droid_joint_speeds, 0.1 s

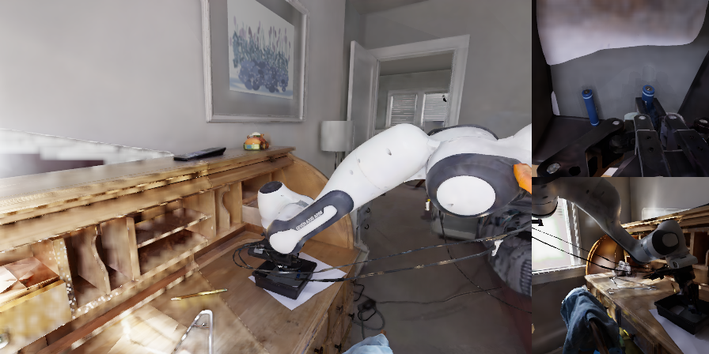R joints 28 55 -22 -76 -2 135 82, 760 102 33, 16 -30 -94, 89 46 0, 9. Camera 165 670 537, 75 -63 -21, -64 -77 -1

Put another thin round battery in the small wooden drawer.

[0.07, -0.52, -0.02, -0.37, -0.21, 0.13, -0.29, 1.00]
